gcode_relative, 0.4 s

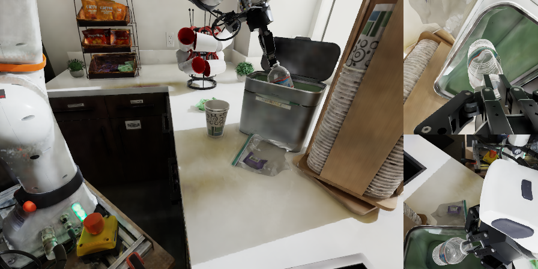R 606 -297 262, -1 -49 -87, 88 41 -24, 15. Camera -71 -507 406, 68 49 -54, 59 -80 2

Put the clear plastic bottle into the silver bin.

G91 G1 X0.0 Y0.3 Z-27.8 A0.0 B0.2 C-0.1 S0.0
